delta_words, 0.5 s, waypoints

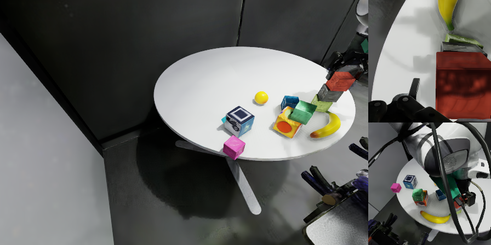R 570 381 555, 0 100 0, -98 0 17, 88. Camera 524, -6 71 70, 100 8 0

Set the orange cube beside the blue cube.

R up 1 tipaway 0 close 40
